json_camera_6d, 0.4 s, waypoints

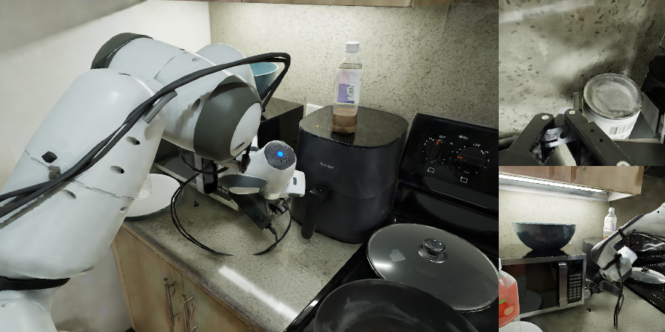R 47 118 1046, -5 42 91, -68 -68 28, 61. Camera 618, 0 -89 -46
{"arm": {"position": [0.047, 0.118, 1.046], "rotation": [-0.734, 0.599, -0.321, -0.677, -0.682, 0.276], "gripper": 0.061}}

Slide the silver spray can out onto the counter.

{"arm": {"position": [0.049, 0.119, 1.051], "rotation": [-0.725, 0.616, -0.308, -0.688, -0.668, 0.283], "gripper": 0.061}}
